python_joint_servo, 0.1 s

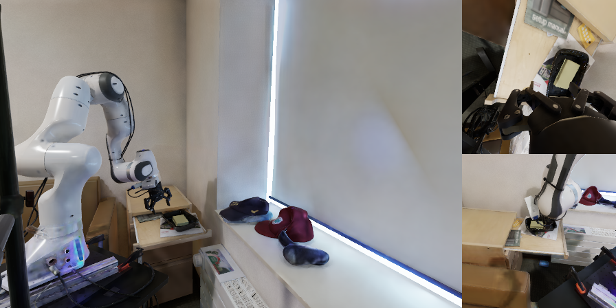R joints 31 27 -20 -143 5 181 113, 514 63 66, 25 -9 -96, 93 -26 26, 86. Camera -380 -806 543, 88 45 -13, 45 -89 2
arm.servo_j([0.548, 0.466, -0.340, -2.497, 0.088, 3.162, 1.980])
arm.gripper.move(0.086)

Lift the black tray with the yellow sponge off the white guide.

arm.servo_j([0.599, 0.532, -0.380, -2.511, 0.123, 3.277, 2.085])
